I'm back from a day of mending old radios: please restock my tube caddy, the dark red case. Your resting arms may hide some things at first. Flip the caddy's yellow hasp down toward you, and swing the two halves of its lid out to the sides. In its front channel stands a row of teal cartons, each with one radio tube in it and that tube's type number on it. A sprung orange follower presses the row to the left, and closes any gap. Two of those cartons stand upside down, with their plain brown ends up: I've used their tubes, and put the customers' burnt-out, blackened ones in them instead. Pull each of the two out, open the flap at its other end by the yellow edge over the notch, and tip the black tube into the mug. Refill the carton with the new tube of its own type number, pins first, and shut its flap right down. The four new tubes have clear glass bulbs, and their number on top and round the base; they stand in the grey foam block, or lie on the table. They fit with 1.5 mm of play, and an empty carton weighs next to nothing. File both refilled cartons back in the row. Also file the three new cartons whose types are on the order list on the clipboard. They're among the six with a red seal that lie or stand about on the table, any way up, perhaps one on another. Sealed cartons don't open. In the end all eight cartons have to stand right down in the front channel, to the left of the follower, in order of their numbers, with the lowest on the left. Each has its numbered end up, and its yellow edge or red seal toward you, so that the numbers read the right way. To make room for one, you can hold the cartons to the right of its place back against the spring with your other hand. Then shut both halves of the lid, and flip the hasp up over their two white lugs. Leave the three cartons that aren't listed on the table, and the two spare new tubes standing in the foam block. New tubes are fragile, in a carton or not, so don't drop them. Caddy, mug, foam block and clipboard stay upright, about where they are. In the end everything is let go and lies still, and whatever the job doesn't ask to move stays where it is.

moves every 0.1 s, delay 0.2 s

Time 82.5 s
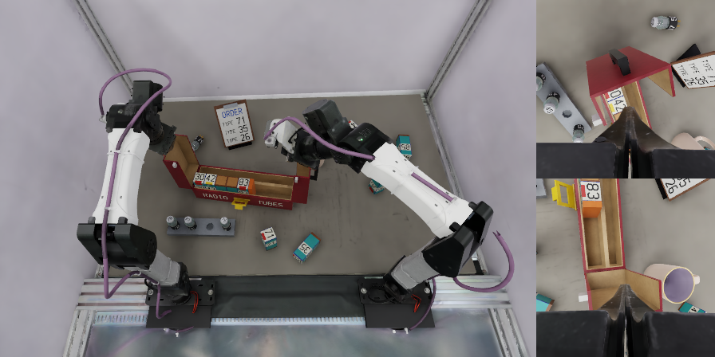C561 R505677362439569538519467592000 L424677372466583544542472586000

R519545504501505480500 L487533520507495514500
R515534505501503485500 L485534519506494513500
R528526503496499488500 L488521518507495509500
R544527498491496490500 L491510517507496507500
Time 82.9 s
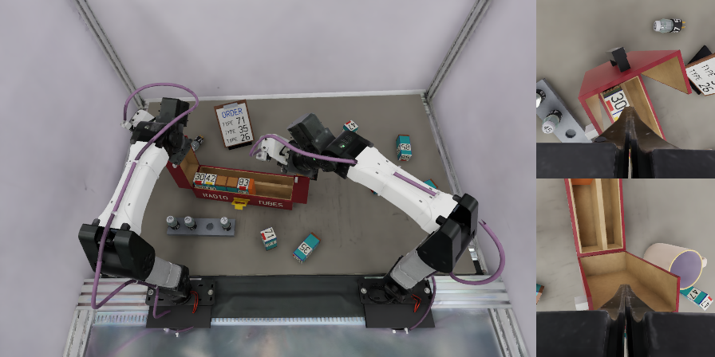C561 R508688362453578541518463591000 L427687372456576547550477583000

R560537493485496490500 L475506518501489505500
R570543487480497491500 L459512518494482504500
R566548482479499492500 L445522518487477503500
R559554479479500494500 L437531515483473502500
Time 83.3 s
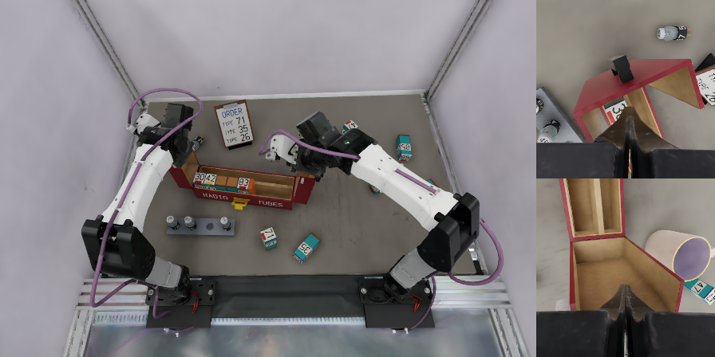C561 R517693364457583536516468593000 L425691374452575546549479585000

R549563478479502494500 L442541508482474500500
R543568479479504494500 L448546505482476499500
R532563483483505494500 L456553503483479498500
R523560488485505493500 L462557503483481497500
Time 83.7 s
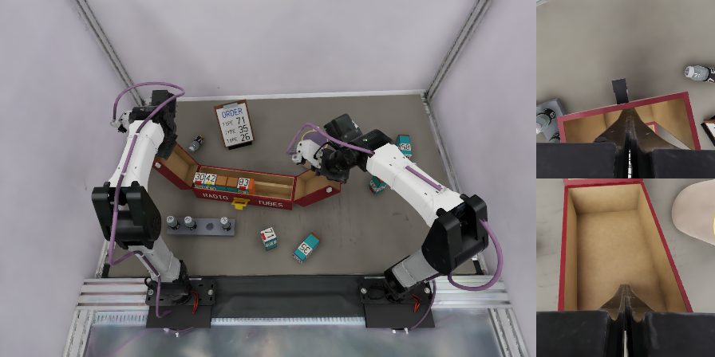C561 R533707361461589523520484597000 L409699379445581521529495595000

R517556490487504492500 L472556501486485497500
R514553490487504492500 L479552501488487497500
R513539491490504493500 L486544500491490498500
R513527491492504494500 L489539501493492498500
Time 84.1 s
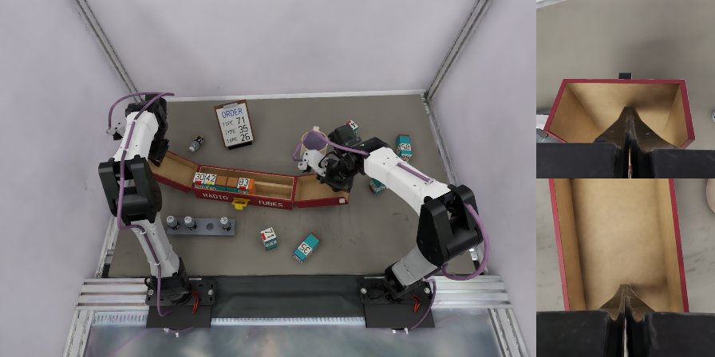C561 R538721360465592515524493597000 L400715381447585498515512598000

R514518490494503495500 L490528501496493500500
R514516490494503495500 L491519501498494501500
R514499489494503495500 L491512502500494502500
R514482489494503495500 L491509502501495502500
